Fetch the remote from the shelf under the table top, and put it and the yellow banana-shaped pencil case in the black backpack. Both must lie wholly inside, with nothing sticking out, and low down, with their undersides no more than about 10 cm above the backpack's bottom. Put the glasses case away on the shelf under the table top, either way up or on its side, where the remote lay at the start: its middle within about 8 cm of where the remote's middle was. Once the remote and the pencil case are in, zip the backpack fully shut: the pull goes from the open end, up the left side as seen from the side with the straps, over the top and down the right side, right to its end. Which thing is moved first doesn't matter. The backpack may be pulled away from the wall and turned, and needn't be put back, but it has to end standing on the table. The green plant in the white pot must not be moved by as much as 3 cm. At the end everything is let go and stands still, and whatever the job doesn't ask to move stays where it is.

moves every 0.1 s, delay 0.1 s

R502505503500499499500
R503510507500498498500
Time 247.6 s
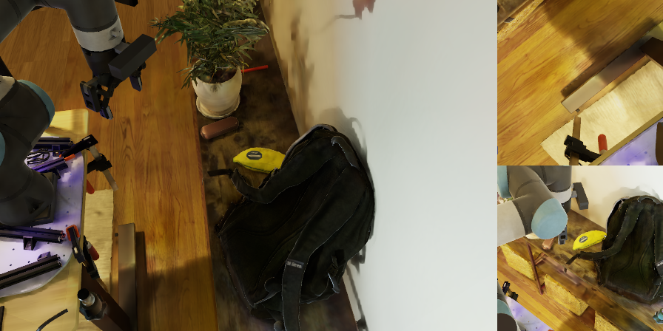C556 R434642390496600502452500412085

R504514510500496497500
R504519512500496497500
R505521514500495497500
R505522514500495497500
R505523515500495497500
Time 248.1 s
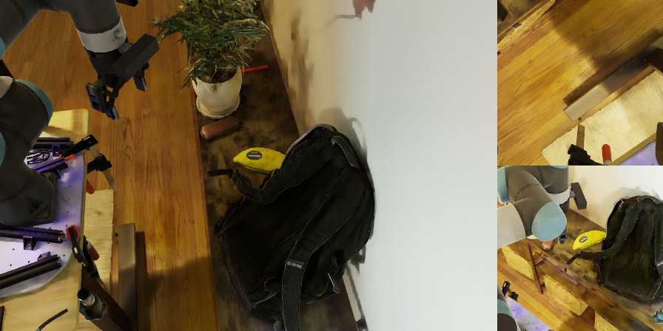C556 R436646393500600501455501411085

R504523515500495497500
R504523515500495497500
R504523515500495497500
R504524514500495497500
R504524514500495497500
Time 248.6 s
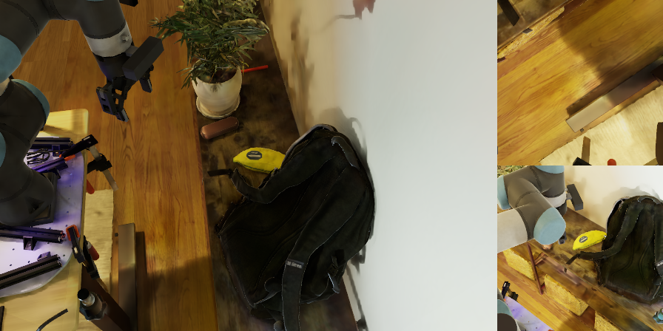C556 R438652397504600501460503408085

R504524514500495497500
R504524515500495497500
R504524515500495497500
R504523515500495497500
R504523515500495497500
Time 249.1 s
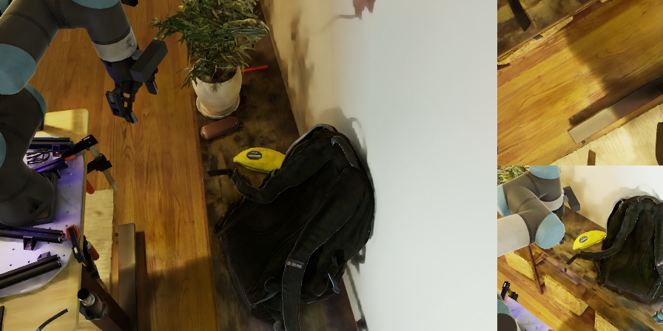C556 R440657400508600501465504407085

R504523514500495497500
R504524514500495497500
R503524514500495497500
R503524515500495497500
R503524515500495497500
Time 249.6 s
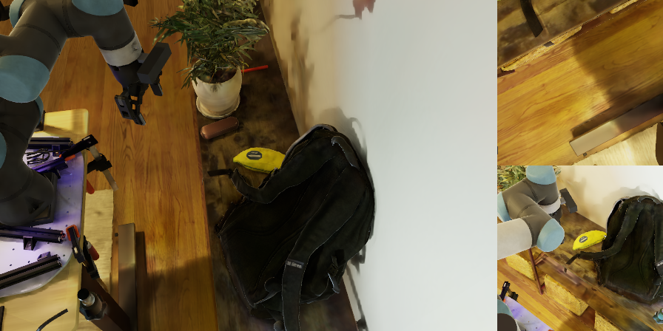C556 R442663405512599501470505405085

R503524515500495497500
R503523514500495497500
R503523514500495497500
R503523514499495497500
R503524514499495497500
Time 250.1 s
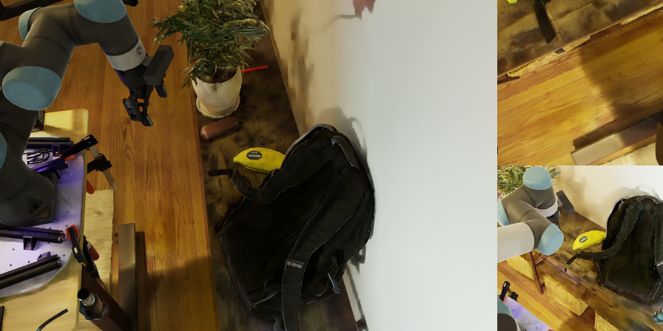C556 R444669409516599502475506403085

R504524514499495497500
R504524514500495497500
R503524514500495497500
R503524514500495497500
R503523514500495497500
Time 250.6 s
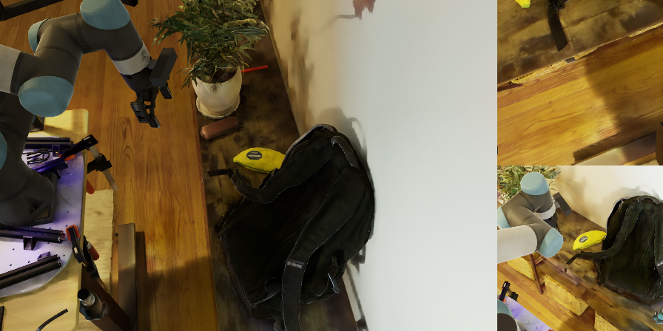C556 R446675413520598503480507402085

R503523514499495497500
R503523514499495497500
R503524513499495497500
R503524513499495497500
R503524513500495497500
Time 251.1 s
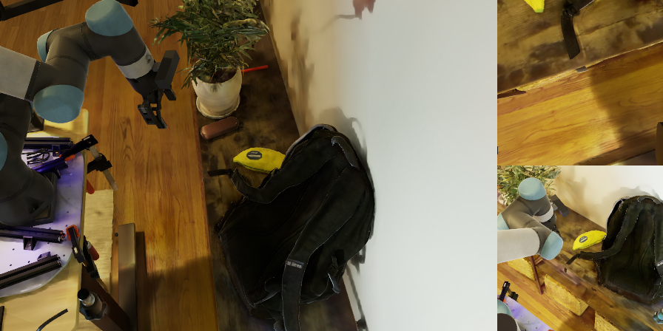C556 R448681418524597503486507401085

R502524513500495497500
R502523514500495497500
R502523514500495497500
R502523514499495497500
R503523513499495497500
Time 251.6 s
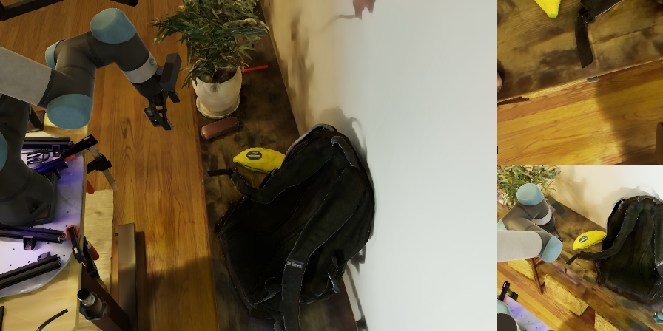C556 R450687421528596505491507401085

R503523513499495497500
R503523513499495497500
R502524513499495497500
R502524513500495497500
R502524513500495497500
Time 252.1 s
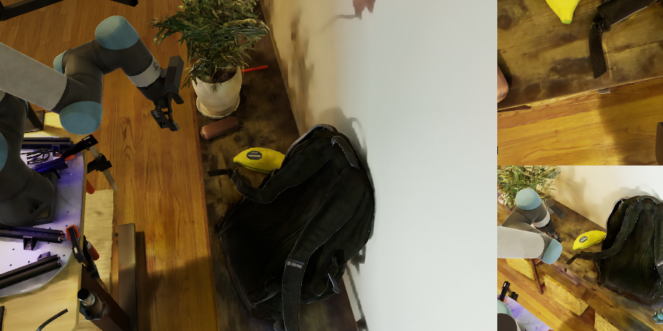C556 R452693426531595505496507400085

R502523513500495497500
R502523513499495497500
R502523513499495497500
R502523513499495497500
R502523513499495497500
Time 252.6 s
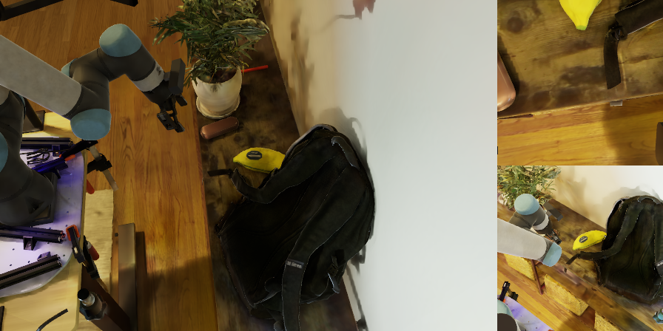C556 R454699430535593507501507400085

R502523513499495497500
R503523513499495497500
R503523513500495496500
R503523513500495496500
R503522513500495496500
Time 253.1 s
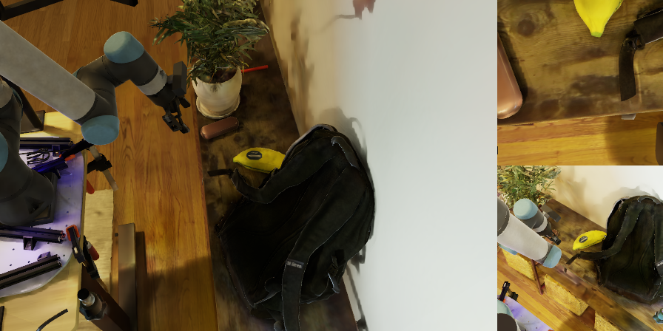C556 R456705434539592509507506400085

R502522513499494497500
R502522513499494497500
R502522513499495497500
R504522513499495497500
R504522514499495496500
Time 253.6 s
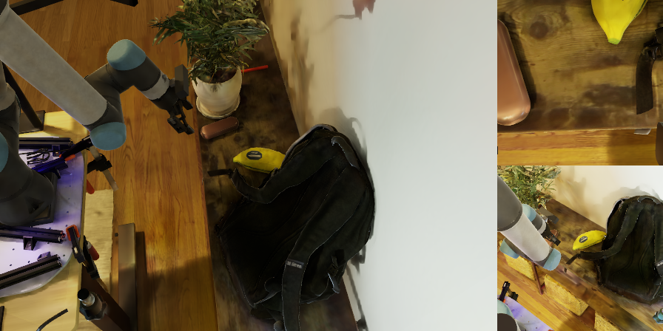C556 R457711439542590511513506401085

R505521514499495496500
R505521514500495496500
R505521513500495496500
R505521513500495497500
R505521513500495497500
